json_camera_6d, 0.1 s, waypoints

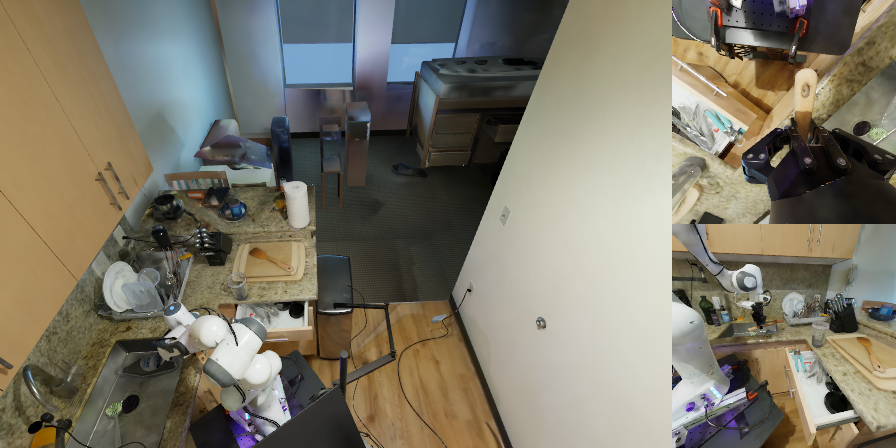R -646 594 1491, 0 75 66, -73 45 -52, 27. Camera 1547, 0 -75 -67
{"arm": {"position": [-0.646, 0.594, 1.491], "rotation": [0.686, 0.478, -0.549, -0.728, 0.453, -0.516], "gripper": 0.027}}

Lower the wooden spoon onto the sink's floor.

{"arm": {"position": [-0.668, 0.609, 1.476], "rotation": [0.682, 0.484, -0.548, -0.731, 0.452, -0.511], "gripper": 0.000}}
